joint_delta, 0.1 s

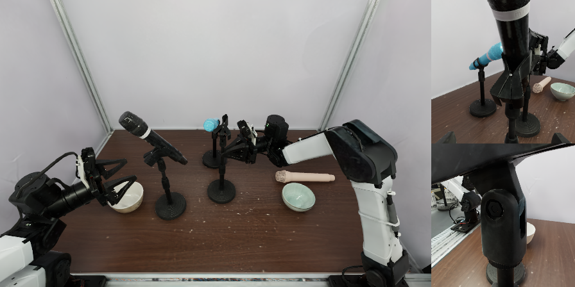R joints 29 123 73 53 -80 4, 331 -26 200, -33 94 0, 94 33 0, 11. L joints -8 33 7 34 45 -6, 218 249 236, 59 -80 9, -80 -60 1, 76. Camera -172 6 645, 78 0 -63, 0 -100 0

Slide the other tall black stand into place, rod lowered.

R500536474466503491489 L500500500500500500499
